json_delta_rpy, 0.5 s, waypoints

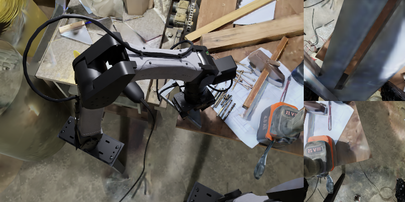R 273 -394 302, 44 2 -90, -1 -100 -2, 94. L 222 -25 56, -13 -14 -98, 79 -61 -2, 66. Camera -70 -31 801, 33 17 -93, 46 -89 0

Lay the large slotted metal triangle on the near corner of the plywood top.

{"right": {"position": {"x": -0.1, "y": 0.2, "z": 0.2}}, "left": {"position": {"x": -9.6, "y": -24.9, "z": -20.3}, "rotation": {"roll": -0.8, "pitch": -0.5, "yaw": 4.9}, "grip": 0.27}}
